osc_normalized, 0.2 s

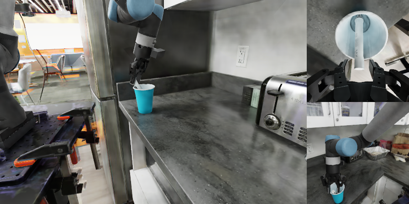R 381 310 147, -30 17 -94, -50 -87 0, 41. Camera 366 -441 308, 11 93 -34, 99 -13 -4

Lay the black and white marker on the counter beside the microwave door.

[0.000, -0.004, -0.005, 0.000, 0.000, 0.000, 0.04]
